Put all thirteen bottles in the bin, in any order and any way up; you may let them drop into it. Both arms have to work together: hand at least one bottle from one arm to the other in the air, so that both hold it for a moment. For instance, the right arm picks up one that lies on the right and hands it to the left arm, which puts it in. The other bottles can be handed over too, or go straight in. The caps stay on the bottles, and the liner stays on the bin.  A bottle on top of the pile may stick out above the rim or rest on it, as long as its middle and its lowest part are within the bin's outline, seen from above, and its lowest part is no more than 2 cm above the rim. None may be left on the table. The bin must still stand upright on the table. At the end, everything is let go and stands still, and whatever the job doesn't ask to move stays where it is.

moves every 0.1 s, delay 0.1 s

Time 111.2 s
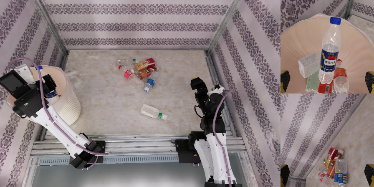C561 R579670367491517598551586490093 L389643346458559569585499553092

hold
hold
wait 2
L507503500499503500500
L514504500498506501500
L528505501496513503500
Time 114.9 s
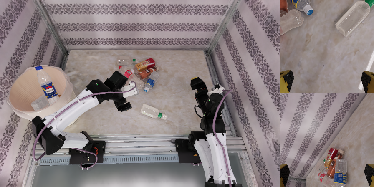C561 R579670367491517598551586490093 L488686353536589529535516408083

L542518498495524503500
L542515499496525503500
L542516499495525503500
L540519497495525504500
L539521496494525504500
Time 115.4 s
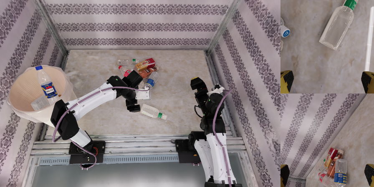C561 R579670367491517598551586490093 L504696354537592512506511401083

L535521494494524504500
L530519493494521504500
L520515491494517504500
L513513490494514505500
L509513489493513505500
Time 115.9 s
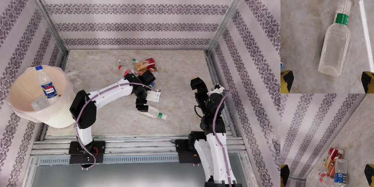C561 R579670367491517598551586490093 L518704356536593500482507402083

L506514489493511506500
L503514487493510507500
L500513486493509507500
L497510486493507507500
L496510486493505507500
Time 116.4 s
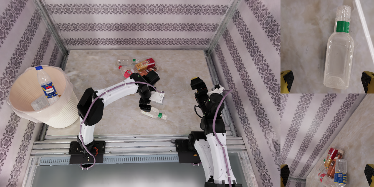C561 R579670367491517598551586490093 L523707357536593496471507404083

L496511486492505507500
L497512486492505507500
L497513486492504507500
L495511486493503507500
L494508486493503507500
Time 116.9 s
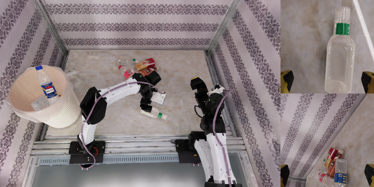C561 R579670367491517598551586490093 L525710357536593494468506405083

L493506487494503507500
L493506488494502507500
L492507487493502507500
L491507487493502507500
L491506488494502506500
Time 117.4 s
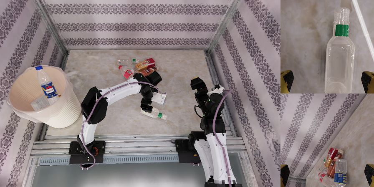C561 R579670367491517598551586490093 L526710356535593493467505406083

L491505489495501506500
L492502492496500504500
L495501495497500503500
L496501498
L498501500
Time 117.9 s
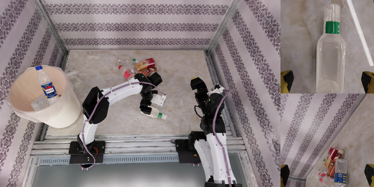C561 R579670367491517598551586490093 L524711353530595488465499406083

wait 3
L500506501
L500511500
L500522499500502500500
L500532498
L503539498501503499500
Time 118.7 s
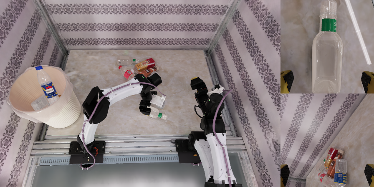C561 R579670367491517598551586490093 L522714352528595486465496406083

L507538500502502497500
L511533501503502496500
L512521502503502495500
L512517503503502495500
L510515502503501496500
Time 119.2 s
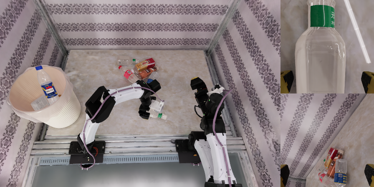C561 R579670367491517598551586490093 L522726351526595484463495407083

L508517501503501497500
L506518499
L506517500
L505513501
L505512501
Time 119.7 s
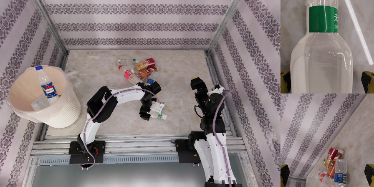C561 R579670367491517598551586490093 L524730351528595485462496407083

L504513501
L504514500
L504513500501500499460
L503510500501500499460
L503507500502499499461
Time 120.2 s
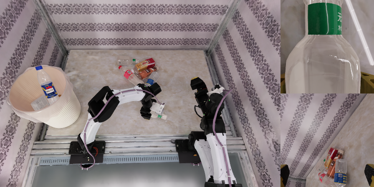C561 R579670367491517598551586490093 L524733351528595485462496408058

L503506500502499498474
L503506501502499498474
L503506500502500498474
L502506500
L500505500
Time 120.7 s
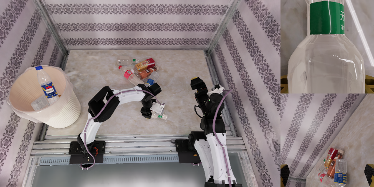C561 R579670367491517598551586490093 L525733351529595485462497408051

L500505500
L499505499
L499505499
L499505499
L499505499
L499505499
L499505499
L499505499
L499505499
L499505499
L499505499
L499494499
L499482499
L493459500501497500490
L489436501501495499490
L474421504502490497490
L477431505503490496490
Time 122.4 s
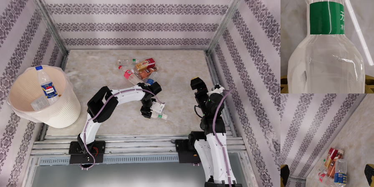C561 R579670367491517598551586490093 L524727350529595485463497407051

L463435505502487496490
L450446505500483498490
L436448503498480499490
L431444503499477498490
L433442502499477497490
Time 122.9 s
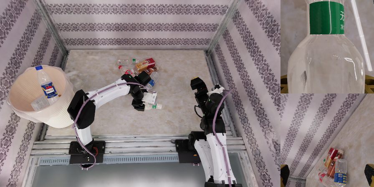C561 R579670367491517598551586490093 L510705354537593495479503402051

L434444499499476496490
L434448497498475497490
L434451495499474496490
L436452494499474495490
L441451495502474493490
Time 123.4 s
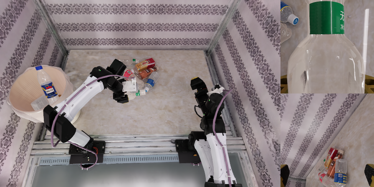C561 R579670367491517598551586490093 L485684358542590511511506401051

L445451495504474492490
L451450496508475491490
L453450497510476491490
L455451497511476491490
L456452497511475492490
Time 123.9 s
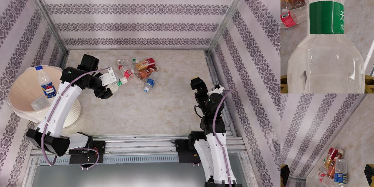C561 R579670367491517598551586490093 L465671359542586529541510409051

L456453497510475492490
L457453496510475493490
L456453496509474493490
L458453495508475494490
L457454494508474495490
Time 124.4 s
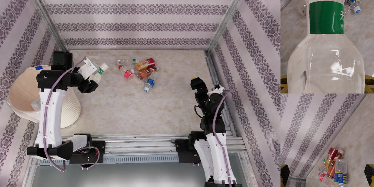C561 R579670367491517598551586490093 L446656362534579551570515430051

L457458494506474495490
L458468493504475495490
L459475492503475495490
L460483488503475495490
L461486486505475496490
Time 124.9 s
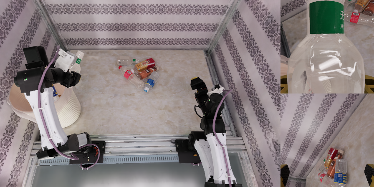C561 R579670367491517598551586490093 L425641361514573567592516463051

L460490484506474497490
L460492482507474498490
L460494482507474499490
L459493485509475500490
L458492488510476502490
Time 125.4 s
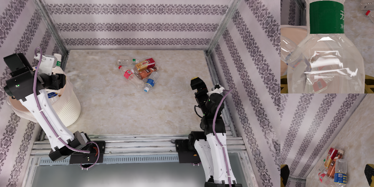C561 R579670367491517598551586490093 L407643355494574567599510497051

L456491489510476503490
L456489490508477502490
L455488490507477501490
L456489491505479499490
L459490493504481499490
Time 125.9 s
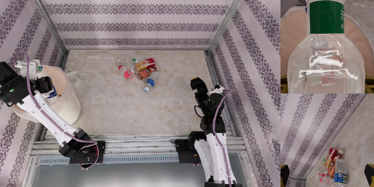C561 R579670367491517598551586490093 L391646348477574563596505528051

L468486495504486501490
L477484494504489502490
L481483493504490503490
L487484494504492503490
L489487494503493503490
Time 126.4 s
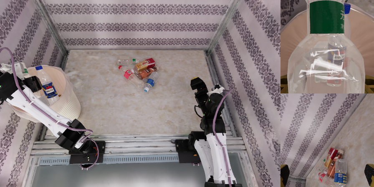C561 R579670367491517598551586490093 L379647347472576559590500543051

L489488494502493502490
L488488493502493502490
L491488493502494502490
L494490492502494502540
L494490492502494502540
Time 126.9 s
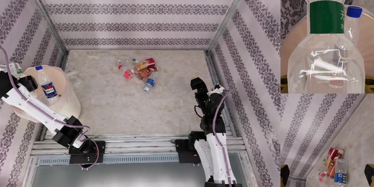C561 R579670367491517598551586490093 L375647346471577557588499547056

L493489492502493502532
L492490492501493501505
L494490493501495502500
L497491493501496502500
L500491492501496502500
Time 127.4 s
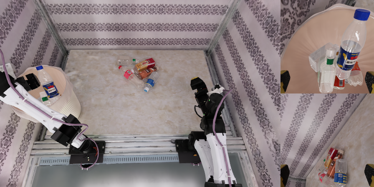C561 R579670367491517598551586490093 L373647346470577556587497550092

L500490493501496502500
L500490493501496503500
L500490493501497503500
L500492494501497503500
L501494495501498502500
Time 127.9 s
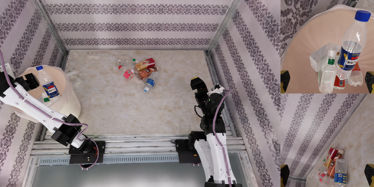C561 R579670367491517598551586490093 L372646345469576556586497551092

L502495496
L502495497
L502496497
L501498498
hold
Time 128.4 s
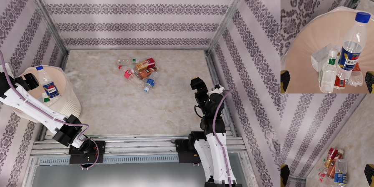C561 R579670367491517598551586490093 L373645344467575557585498552092

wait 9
L505501504501500500500
L510501507502501501500
L521501513503503499500
L529498519505504499500
L533496523506505497489
